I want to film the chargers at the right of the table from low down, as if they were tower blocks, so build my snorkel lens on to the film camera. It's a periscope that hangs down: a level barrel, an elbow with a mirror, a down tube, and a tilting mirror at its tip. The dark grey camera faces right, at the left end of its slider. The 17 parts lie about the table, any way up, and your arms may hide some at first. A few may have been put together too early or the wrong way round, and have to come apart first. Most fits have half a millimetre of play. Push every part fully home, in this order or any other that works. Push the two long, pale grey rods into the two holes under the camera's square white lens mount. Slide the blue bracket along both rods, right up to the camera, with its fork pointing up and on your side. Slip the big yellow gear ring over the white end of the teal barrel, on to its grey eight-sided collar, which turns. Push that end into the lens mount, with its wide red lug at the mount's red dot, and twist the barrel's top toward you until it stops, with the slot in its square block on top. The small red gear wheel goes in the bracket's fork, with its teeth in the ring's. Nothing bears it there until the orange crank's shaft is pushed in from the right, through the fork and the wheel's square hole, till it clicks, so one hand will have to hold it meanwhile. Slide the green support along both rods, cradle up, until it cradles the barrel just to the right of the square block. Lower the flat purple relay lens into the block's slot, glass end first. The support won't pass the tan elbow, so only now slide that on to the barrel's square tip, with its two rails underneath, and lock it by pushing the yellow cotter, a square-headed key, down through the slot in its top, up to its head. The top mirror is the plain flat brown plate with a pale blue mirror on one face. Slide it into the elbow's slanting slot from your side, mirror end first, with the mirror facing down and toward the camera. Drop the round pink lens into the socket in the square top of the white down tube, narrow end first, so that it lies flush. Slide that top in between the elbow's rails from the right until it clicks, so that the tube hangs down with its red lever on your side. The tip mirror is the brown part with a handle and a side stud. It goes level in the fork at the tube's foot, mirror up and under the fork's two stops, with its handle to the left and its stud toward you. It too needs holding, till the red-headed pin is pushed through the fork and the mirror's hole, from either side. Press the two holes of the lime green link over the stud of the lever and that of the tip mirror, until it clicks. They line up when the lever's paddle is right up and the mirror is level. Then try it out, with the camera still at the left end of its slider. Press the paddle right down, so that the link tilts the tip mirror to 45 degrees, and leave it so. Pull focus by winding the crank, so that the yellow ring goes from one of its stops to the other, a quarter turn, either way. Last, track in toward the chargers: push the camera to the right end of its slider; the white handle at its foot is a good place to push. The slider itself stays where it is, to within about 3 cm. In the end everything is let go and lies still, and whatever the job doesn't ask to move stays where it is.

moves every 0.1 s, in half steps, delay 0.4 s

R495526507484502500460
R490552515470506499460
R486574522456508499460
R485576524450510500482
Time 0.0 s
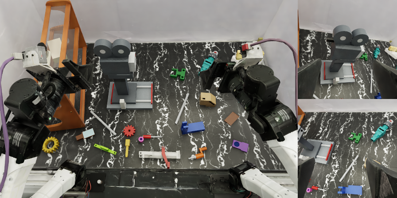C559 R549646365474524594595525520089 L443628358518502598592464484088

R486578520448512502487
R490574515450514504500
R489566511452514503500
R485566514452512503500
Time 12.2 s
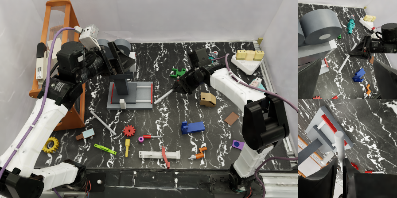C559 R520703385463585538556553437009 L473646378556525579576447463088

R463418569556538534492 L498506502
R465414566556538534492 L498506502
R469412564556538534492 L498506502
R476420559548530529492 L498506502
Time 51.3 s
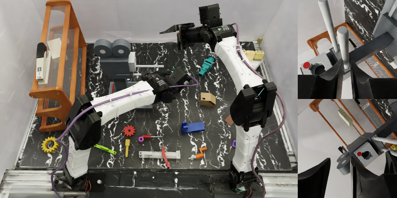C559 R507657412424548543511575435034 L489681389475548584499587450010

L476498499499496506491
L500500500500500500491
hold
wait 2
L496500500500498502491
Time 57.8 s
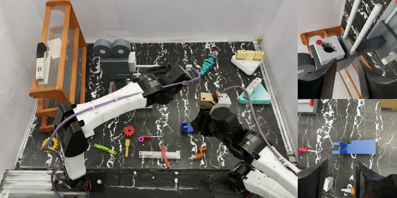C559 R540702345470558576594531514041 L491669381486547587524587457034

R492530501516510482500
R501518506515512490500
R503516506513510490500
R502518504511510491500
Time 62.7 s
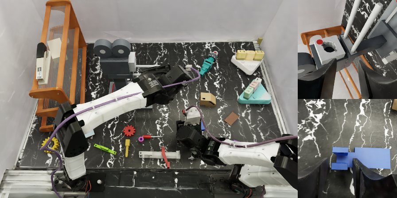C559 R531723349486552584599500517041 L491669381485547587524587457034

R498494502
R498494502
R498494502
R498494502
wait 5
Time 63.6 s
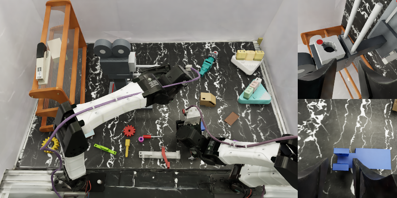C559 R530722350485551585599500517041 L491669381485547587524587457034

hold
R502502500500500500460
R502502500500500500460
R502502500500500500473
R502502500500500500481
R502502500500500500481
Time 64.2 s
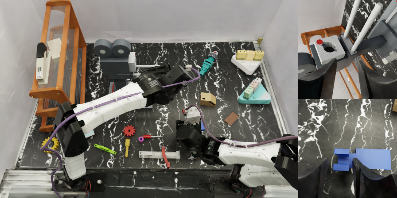C559 R530722350485551585599501517034 L491669381485547587524587457034

R502502500500500500481
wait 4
L511512475496510496500
L520524447491518495500
L527528437491522491500
R500490500 L542528427488526483500
R500480500 L546532426488526479500
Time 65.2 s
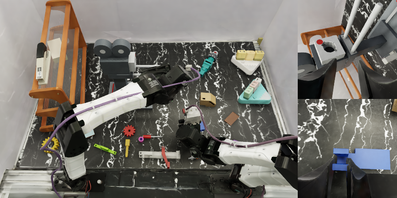C559 R530722350485551585599501517020 L491669381485547587524587457034

R502474500 L543536435488522479500
R500454500 L544542431486524479500
R496434502 L546542428485524477500
R492442503 L538532447488518479500
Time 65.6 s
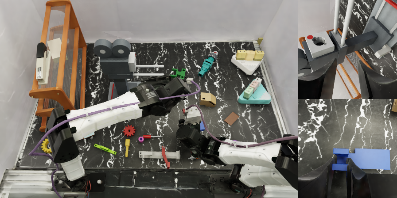C559 R530721350485551585599501517020 L492672371494550586518585451034

R494464501 L533520468490510483500
R496486500 L523518487493504491500
R498496500 L520520496493502493500
R496494500 L518520496493502495500
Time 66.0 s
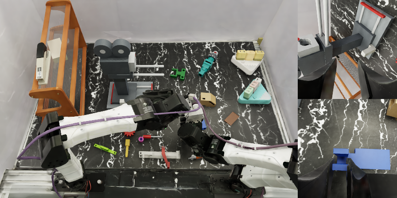C559 R531716350485551585599501516020 L496677360506555583516582445034

R494492503 L518520496493502495500
R494492503 L516518498496502496500
R494494503 L514514498
L510512501
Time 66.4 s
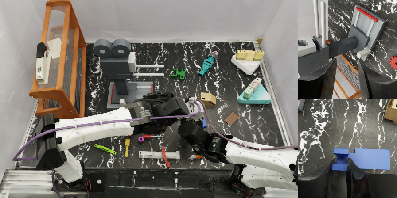C559 R531713349485551585599501517020 L497677358511556582518580443034

L506510499
L502504500
hold
hold
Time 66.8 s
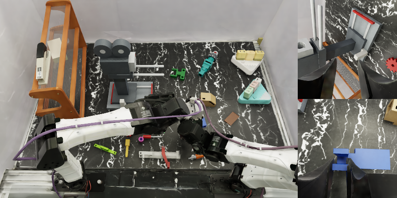C559 R530712350485551585599501517020 L498678358512557581520579442034

hold
L477478495
L456458487
L433440481
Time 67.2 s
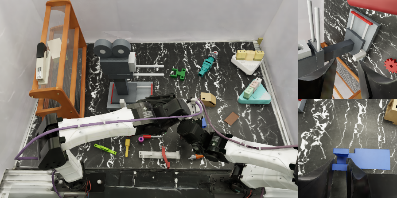C559 R530712350486551585599501517020 L499679358513557581519579441034

L445444480503506490500
L469460479504512481500
L494486483505518477500
L517496486507522475500
L529494489509522471500
L533484490510524465500
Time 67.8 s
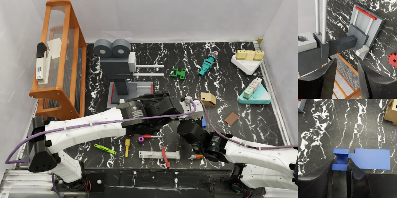C559 R530712350486551585599501517020 L494674355515556581522578442034

L537476490512524460500
L537474490511524458500
L539472490511526456500
L541472489513528456500
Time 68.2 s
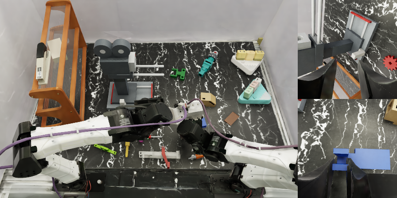C559 R530712350485551585599500517020 L493677353526554580524577441034

L541470487513528454500
L543466487515528452500
R496496517504498500490 L538462494514522460500
R494492533506496499490 L528458499511516471500
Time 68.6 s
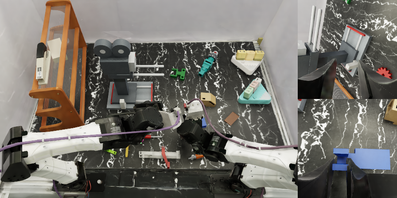C559 R530712350485551585599500517020 L496678351542546578530574440034

R488488550510492499490 L520456502510510481500
R480480557514486500490 L513462505508506485500
R469472566518480502490 L504468504507504491500
R460464575520474502490 L502472504505502493500
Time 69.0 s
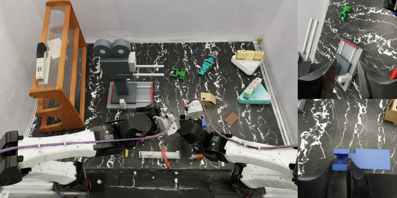C559 R530713350485551585599500517020 L499680348556537574535571439034

R453454584522466500490 L500476504505502493500
R447446586524460497490 L500484502
R450446570522462498490 L500490502
R449442562522454496490 L498498502
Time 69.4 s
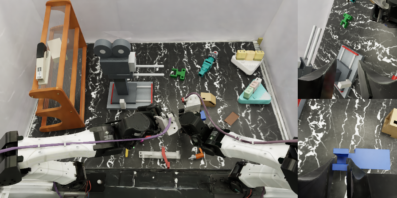C559 R530713359484549586598496520020 L502677348561531573537570439034

R450442556519448492490 L498504502
R458442553517444490490 L498504502
R459442547515440488490 L498504502
R463446530511436487490 L498504502
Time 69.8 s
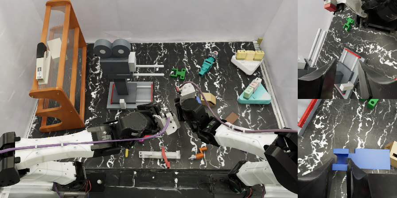C559 R526709371474545586594491533020 L502674348562528573539570440034

R468454520504434485490 L500504500
R477462507500432484490 L500504500
R482470500496432484490 L500504500
R487476491492430487490 L500504500
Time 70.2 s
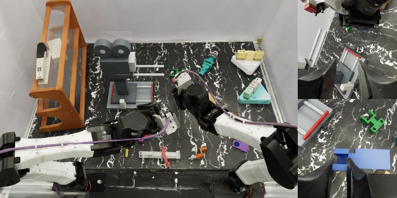C559 R523702379461541582586484548020 L502674348562527573539570441034

R488478487490430487490 L500504500
R490478481487430489490 L500504500
R491476475485430492490 L500504500
R488474467481430496490 L500504500
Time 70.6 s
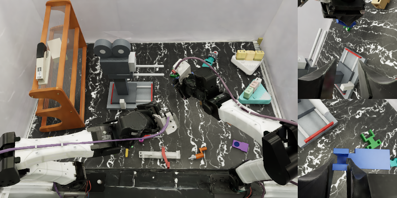C559 R522693386442543569567477570020 L502674349562527573539570441034

R490474461478430498490 L500504500
R484476451474436503490 L500504500
R482476444470440505490 L500504500
R476478432469448508490 L500504500
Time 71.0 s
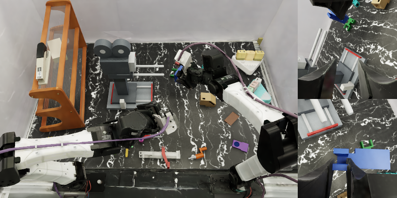C559 R523686390429549551544475586020 L502674349562527573539570441034

R474480430469456508490
R478486434473468509490
R479490438473476509490
R477490442475480511490
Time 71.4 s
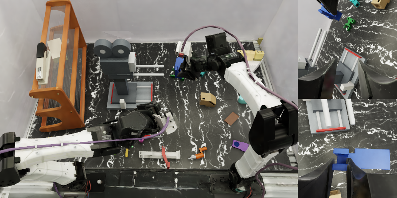C559 R522680391420553528521480596020 L502674349562527573539570441034

R474486451477482511490
R475484455479484510490
R475484457481486510490
R473484455481486512490
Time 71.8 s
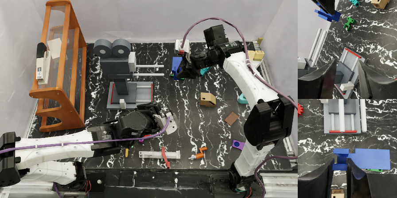C559 R520678387418555514509488599020 L502674349562528573539570441034

R473486457481486512490
R473490461483486512490
R476492464485488512490
R478494466487490510490
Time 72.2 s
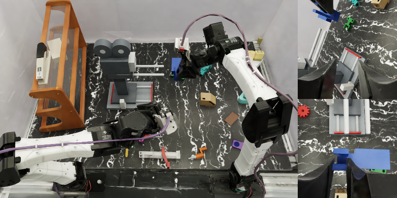C559 R520676385417555510507492599020 L502674349562528573539570441034

R480494468487490510490
R480494468489490509490
R481492470489490511490
R483494474491492509490
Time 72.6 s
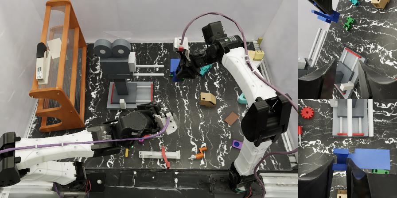C559 R519675384417555507505494600020 L502674349562528573539571441034

R488494479493494509490
R492498487494496505490
R497500492
R500502496
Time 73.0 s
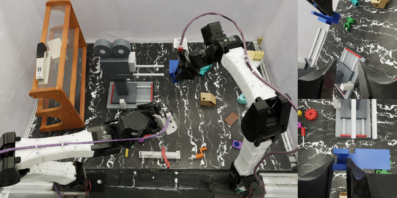C559 R518675382416554504503497600020 L502674349562528573539571441034

hold
R502504500
hold
hold
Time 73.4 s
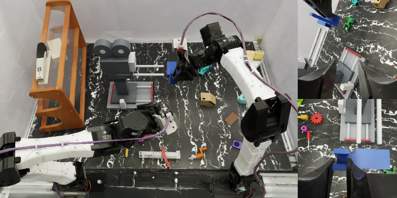C559 R516674380414551501501499600020 L502674349562528573539571441034

hold
hold
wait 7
R494500501
R490500501
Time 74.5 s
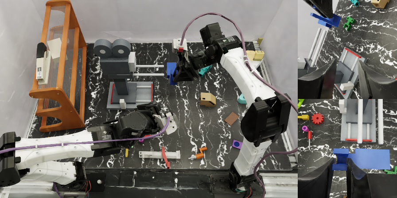C559 R516674380414551501501500600020 L502674349562528573539570440034

R484500500
R482500502500502500490
R489500505
R495498509
R499496510502506500490
R499496510
R499498508
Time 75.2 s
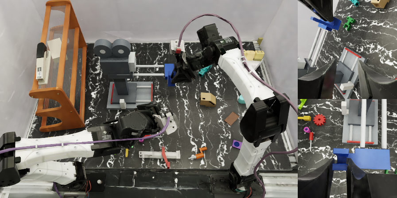C559 R514675378414551499499500600020 L502674349562528573539570440034

R499496508
R501496506
R500494504
R502494502
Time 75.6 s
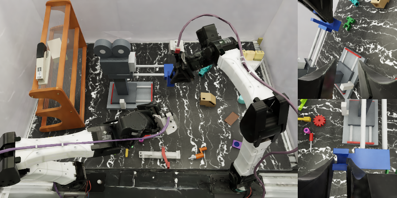C559 R513675379414551499499501600020 L502674349562528573539570440034

R502494500
R502494498
R502494498
R502494498
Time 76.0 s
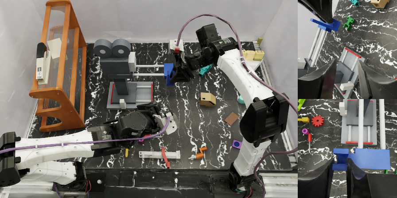C559 R513675380414551500501501600020 L502674349562528573539570440034

R502494498
R502494498
R502494498
R500496498
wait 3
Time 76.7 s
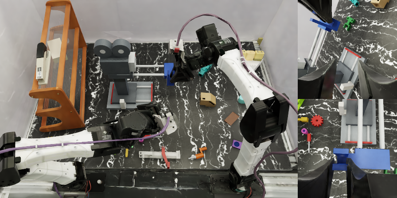C559 R513675380414551501501500600020 L502674349562528573539570440034

hold
R498502500
R494502501
R492502499502498500490
R490500499
R490502501
R492502503502498502490
R488500501
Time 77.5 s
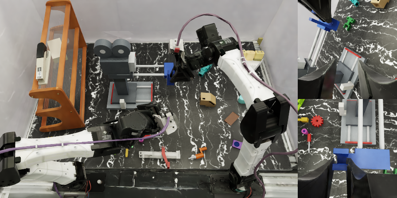C559 R513674379414551501501500600020 L502674349562528573539570440034

R484498502
R480498500498500502490
R478496502496500502490
R478496502
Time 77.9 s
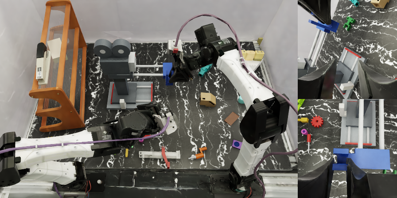C559 R512674379414551501500499600020 L502674349562528573539570440034

R476496501496498504490
R474494501497498506490
R474494501497496506490
R472494499497496506490
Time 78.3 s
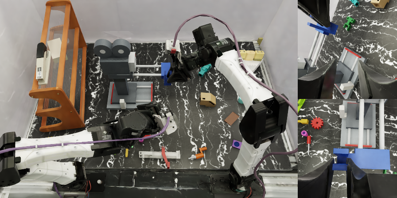C559 R510674379414551501500498600020 L502674349562528573539570440034

R470494499499494506490
R466492498499492508490
R466492498499492508490
R463490496499492510490
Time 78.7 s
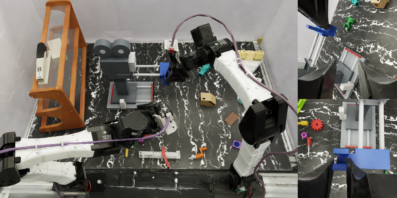C559 R509674379414551501501499600020 L502674349562528573539570440034

R459490497499490510490
R457488495499490512490
R457488495499488512490
R455488495499488512490
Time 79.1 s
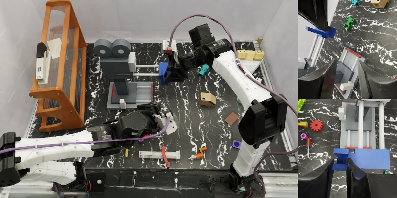C559 R507674379414552502501498600020 L502674349562528573539570440034

R453488495499488512490
R455488495497488512490
R455486495497490512490
R453486495497490512490
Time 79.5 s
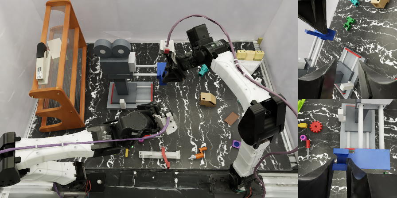C559 R506674379415552503502498600020 L502674349562528573539570440034

R455486495497490510490
R453488495497488510490
R451486495499488510490
R455486495499488510490
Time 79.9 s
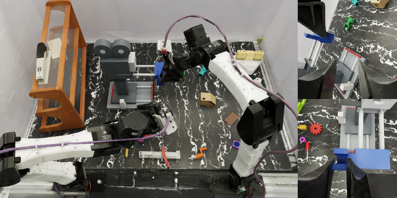C559 R503674379414552502501498600020 L502674349562528573539570440034

R455486495499490510490
R453486495497490512490
R453486495499490512490
R451486495499488512490
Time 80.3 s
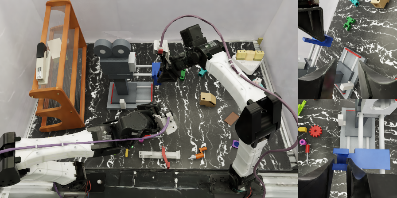C559 R501674379414552502501498600020 L502674349562528573539570440034

R451486495499488510490
R453486495499488510490
R453486493499488510490
R453486493499490512490
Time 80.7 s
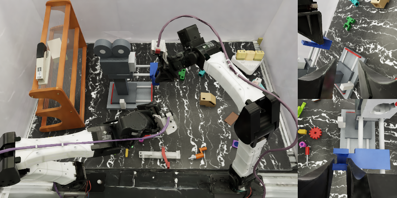C559 R499674379414552502502498600020 L502674349562528573539570440034

R453486493499490512490
R449488494499488512490
R449486494499488512490
R451486493499488510490
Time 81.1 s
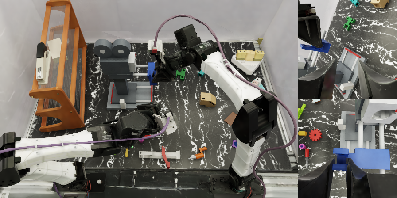C559 R496674379415552502501498600020 L502674349562528573539570440034

R451486493499488510490
R451486493499488510490
R455486493499490510490
R453486493499490512490
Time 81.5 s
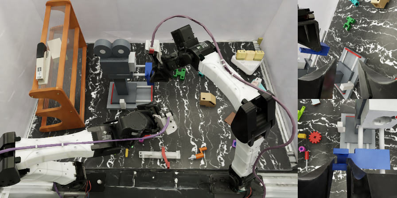C559 R494674380414552502501498600020 L502674349562528573539570440034

R451486493499490512490
R451486493501488512490
R449486494501488510490
R449486494499488510490
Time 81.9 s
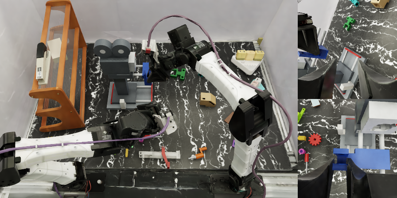C559 R491674380415552502501498600020 L502674349562528573539570440034

R451486493499488510490
R453486493499490510490
R455486491499490510490
R455486493501490512490
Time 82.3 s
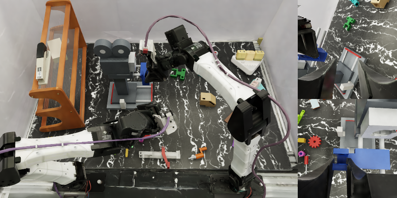C559 R489674380414552502501498600020 L502674349562528573539570440034

R451486491501488512490
R449486492501488512490
R449486492501488510490
R453486491501488510490
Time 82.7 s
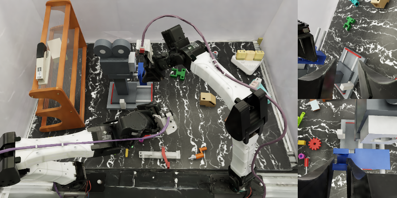C559 R487674380415552502502499600020 L502674349562528573539570440034

R459486493501488510490
R465486492499488510490
R467486492499490512490
R469486491501490512490
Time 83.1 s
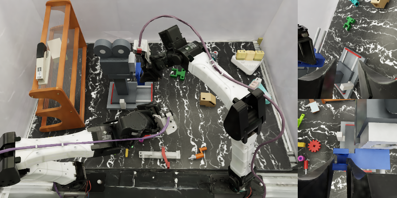C559 R484674380414552502501498600020 L502674349562528573539570440034

R469486491501490510490
R471488491501488510490
R475486491501490510490
R479488492501490510490
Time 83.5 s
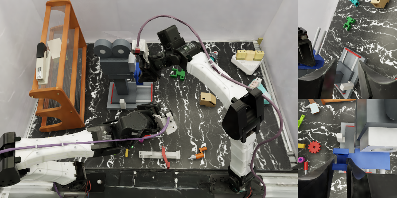C559 R483674380414552502501499600020 L502674349562528573539570440034

R479488492503490510490
R479488492503490510490
R485492494501494508526 L474484503492494501500
R492496497500496504526 L450468504486488502500
